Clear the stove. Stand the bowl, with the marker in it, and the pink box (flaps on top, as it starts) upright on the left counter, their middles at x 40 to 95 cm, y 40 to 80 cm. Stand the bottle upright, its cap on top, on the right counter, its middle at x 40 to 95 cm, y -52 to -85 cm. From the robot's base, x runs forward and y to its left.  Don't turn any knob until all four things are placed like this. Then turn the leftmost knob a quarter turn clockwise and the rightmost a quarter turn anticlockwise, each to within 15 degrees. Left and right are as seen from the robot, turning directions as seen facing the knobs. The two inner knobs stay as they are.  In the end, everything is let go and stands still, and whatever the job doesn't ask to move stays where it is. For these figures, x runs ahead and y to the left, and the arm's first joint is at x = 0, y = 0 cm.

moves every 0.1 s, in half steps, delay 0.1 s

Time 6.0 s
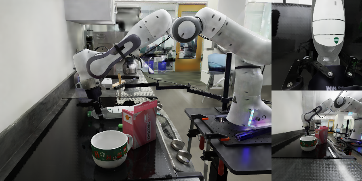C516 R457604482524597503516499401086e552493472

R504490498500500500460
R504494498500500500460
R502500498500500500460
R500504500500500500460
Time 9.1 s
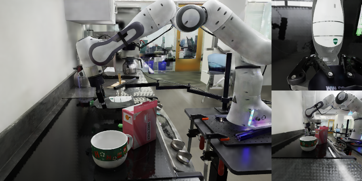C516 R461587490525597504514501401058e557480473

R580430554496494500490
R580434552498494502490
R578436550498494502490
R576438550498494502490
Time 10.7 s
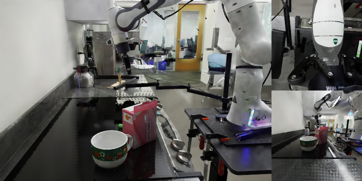C516 R493551527522598502514499401058e585449481

R551454568495494546490
R551454564492494550490
R549458564492494552490
R545460564494494552490
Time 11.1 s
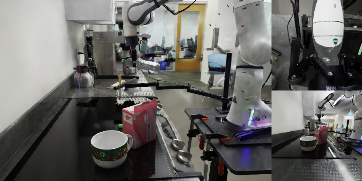C516 R498544540501600498514498401058e597443482

R541466567494494552490
R537468569496494552490
R530474575498496552490
R526478580498496552490
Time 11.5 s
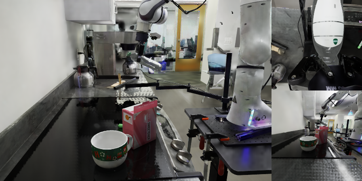C516 R503539551477597493515496401058e606440483

R522486586500496550490
R517492590500496550490
R511502593502498548490
R503512598502498546490
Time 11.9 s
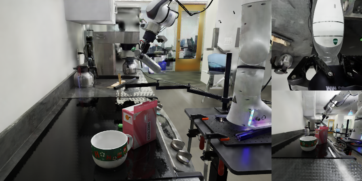C516 R506536564453588488516495401058e609439485

R496526602502500546490
R490536606503500544490
R484542607503498544490
R478544605501496544490
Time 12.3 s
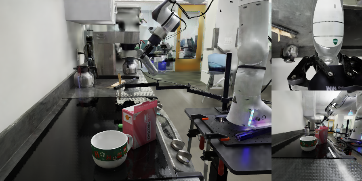C516 R507539576433573487515497401058e606442492

R474548604501496544490
R472552602499498544490
R470558600499498546490
R471564596499498546490
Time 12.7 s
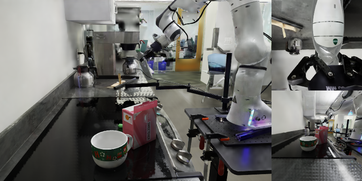C516 R504544589418556485516497401058e600450504

R471572590499498546490
R472572580499498542490
R477560564501498534490
R480554549502500528490
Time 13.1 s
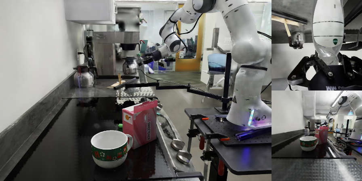C516 R502554599409537483517497401058e597461516

R481546537502500524490
R484540529502500522490
R488536525502500520490
R492532523503500518490
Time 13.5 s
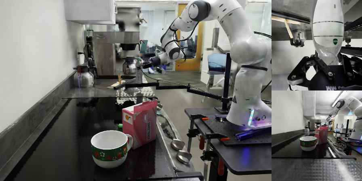C516 R500560602405528483517497402058e595469523

R496526520503502514490
R499522516503502510490
R499522514504502506490
R499522510504502504490
